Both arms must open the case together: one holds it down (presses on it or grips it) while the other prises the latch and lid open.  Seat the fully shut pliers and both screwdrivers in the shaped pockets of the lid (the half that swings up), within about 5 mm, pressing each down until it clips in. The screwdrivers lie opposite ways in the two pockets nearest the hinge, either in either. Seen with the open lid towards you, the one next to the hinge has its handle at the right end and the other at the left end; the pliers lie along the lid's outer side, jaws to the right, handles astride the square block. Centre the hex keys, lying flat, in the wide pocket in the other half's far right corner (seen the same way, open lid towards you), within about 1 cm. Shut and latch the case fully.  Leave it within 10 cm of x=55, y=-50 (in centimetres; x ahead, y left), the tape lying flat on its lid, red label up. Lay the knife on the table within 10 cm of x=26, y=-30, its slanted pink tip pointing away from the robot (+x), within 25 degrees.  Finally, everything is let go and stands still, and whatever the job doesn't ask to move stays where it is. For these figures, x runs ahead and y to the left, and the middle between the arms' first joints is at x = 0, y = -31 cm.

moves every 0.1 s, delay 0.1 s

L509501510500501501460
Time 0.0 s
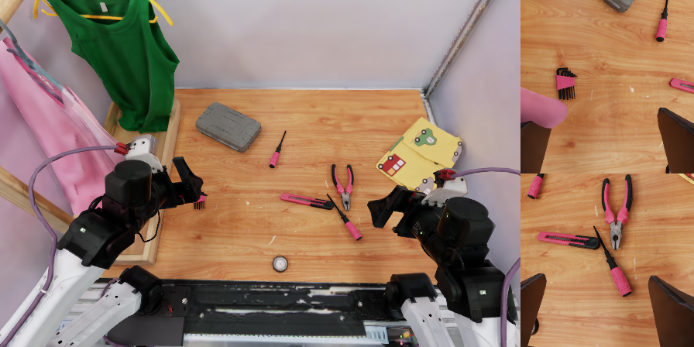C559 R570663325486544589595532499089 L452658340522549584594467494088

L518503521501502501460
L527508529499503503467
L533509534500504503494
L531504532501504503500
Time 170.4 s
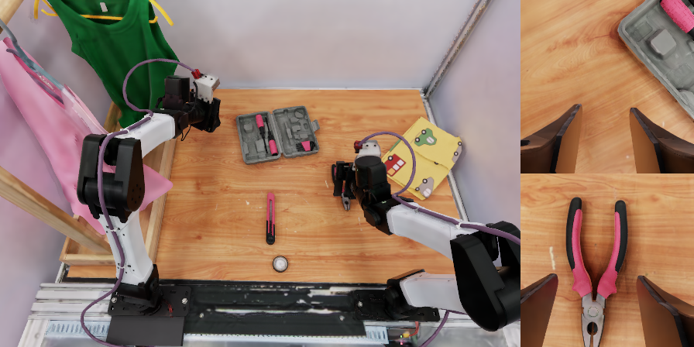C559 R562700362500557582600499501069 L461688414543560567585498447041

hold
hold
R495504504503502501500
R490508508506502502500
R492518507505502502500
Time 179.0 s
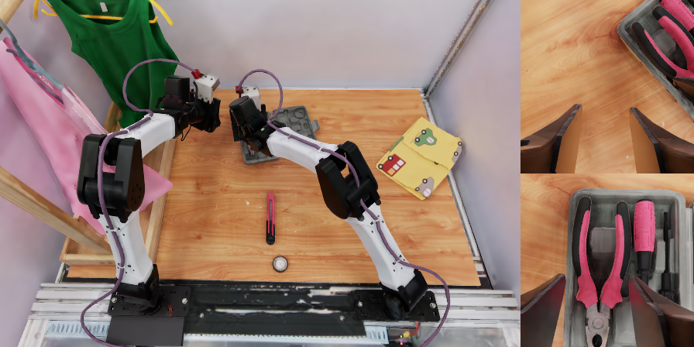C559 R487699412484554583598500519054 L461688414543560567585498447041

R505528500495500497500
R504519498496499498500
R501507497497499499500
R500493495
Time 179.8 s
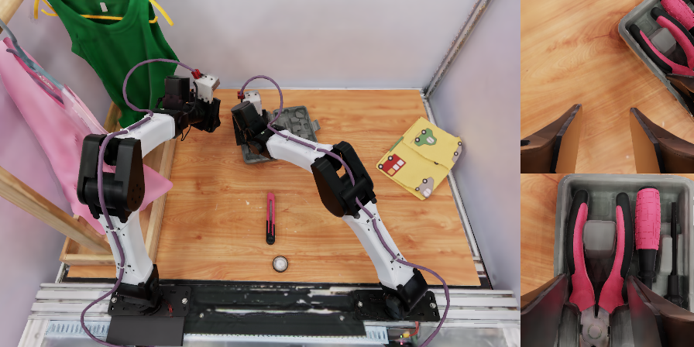C559 R489706412486559580598497519053 L461688414543560567585498447041

R499471499
R499476499
R500479499
R499478500
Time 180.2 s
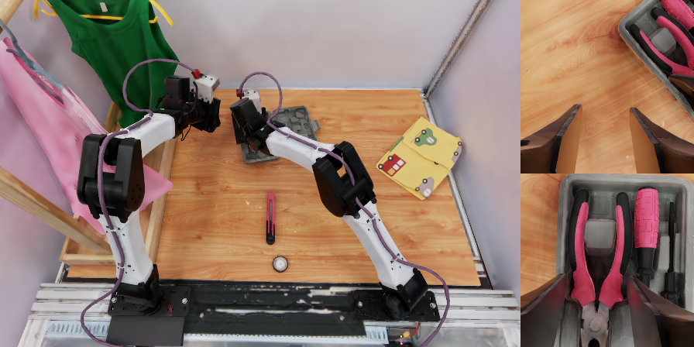C559 R489705412486560579598497520053 L461688414543560567585498447041

R499477500503500502500
R498477501503500502500
R498477502504500503500
R498479502503500502500
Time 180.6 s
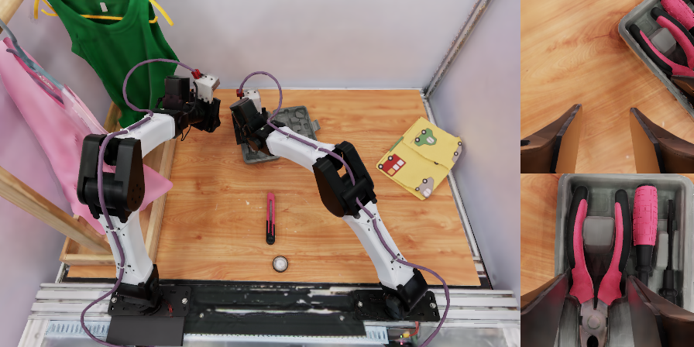C559 R489704411486560579598497520053 L461688414543560567585498447041

R498485502503500502500
R499495501
R500503500
R501506500
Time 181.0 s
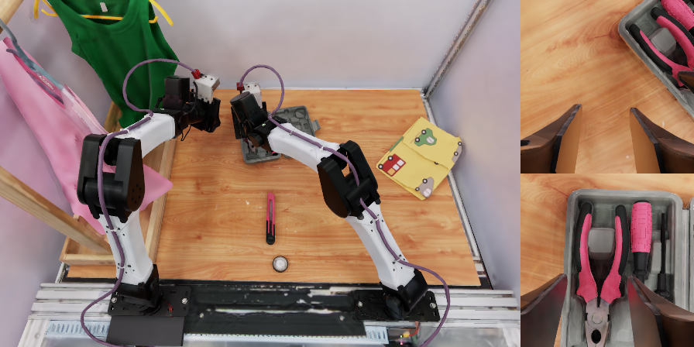C559 R489698412485558580598498520053 L461688414543560567585498447041

R501506500
R501506500
R500506500
R501506499
R501506499
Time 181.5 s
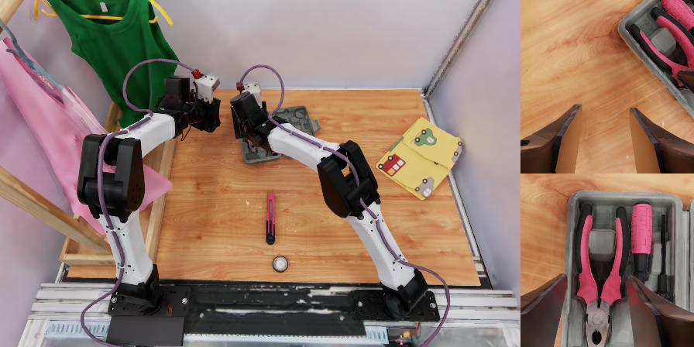C559 R488698412484557581598499520053 L461688414543560567585498447041

R501506499
R501503500
R501502500
R501502500
R500502500
R500502500
R501502500
R500501496500501500460
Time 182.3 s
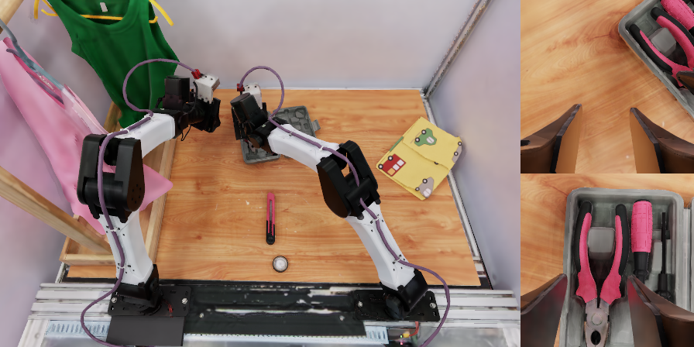C559 R489699412485557580598498520053 L461688414543560567585498447041

R500499492501501500460
R500498486501501500470
R500492483
R495486489503500503500
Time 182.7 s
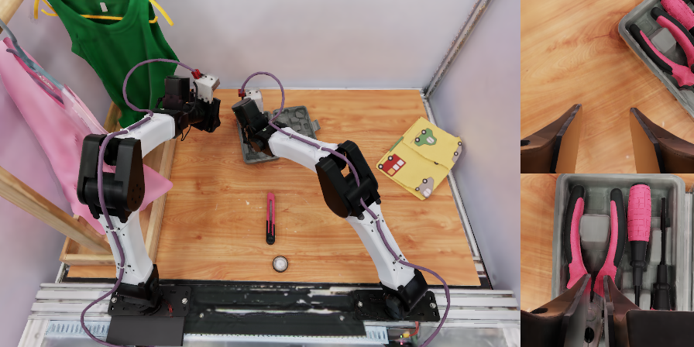C559 R491703410487559579598496519013 L461688414543560567585498447041

R492488494503500503500
R491491500503500504500
R494493500503500503500
R495497499
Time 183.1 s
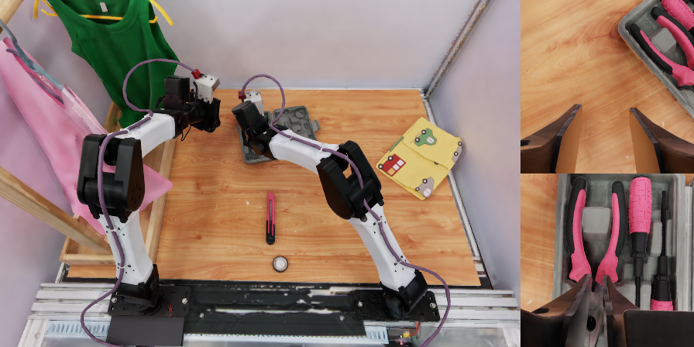C559 R490702408486558580598497520012 L461688414543560567585498447041

R496501498501501502500
R496502497500501501500
R496503497
R497503497
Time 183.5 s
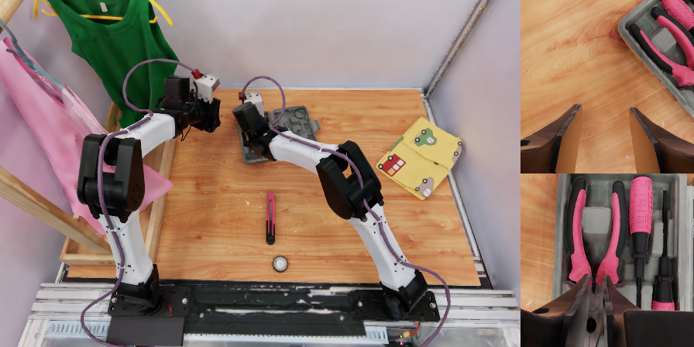C559 R490703408486558580598497520012 L461688414543560567585498447041

R497503497
R497503497
R497502497
R497502497
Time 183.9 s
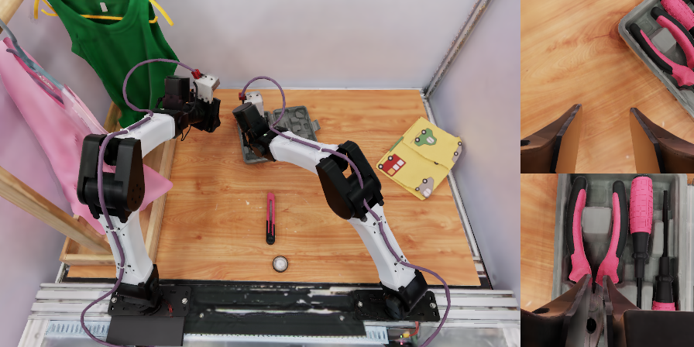C559 R490703408485557581598497520012 L461688414543560567585498447041

R497502497
R497502497
R497502497
R498502498
hold
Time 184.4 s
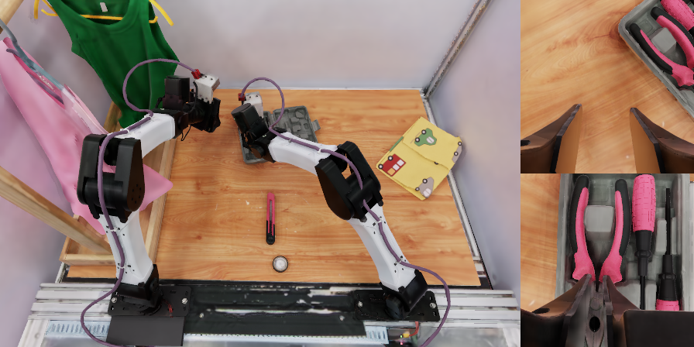C559 R490703408486557581598498519012 L461688414543560567585498447041

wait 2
R504513494496499497500
R507522489492498495500
R507524488492498495500
R509530486490498493500
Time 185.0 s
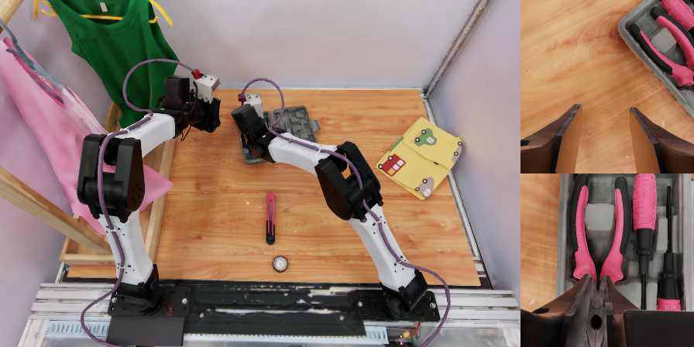C559 R490704407486557581598498519012 L461688414543560567585498447041

R511535483489498492500
R512539481488498491500
R513541481487498491500
R513544480486498491500
R514546479486498490500
R515549478485498490500
R515552477484497489500
R516554476484497489500
R517557475483497488500
R517557475483497488500
R517556475483497488500
R516553476484498489500
